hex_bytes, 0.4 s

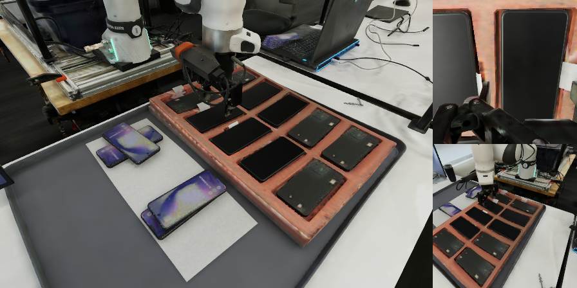R 8 397 558, -4 100 -3, -64 0 77, 87. Camera 466, 1 69 72, 100 -2 0

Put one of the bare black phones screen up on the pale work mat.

7FF8027FF800800800000
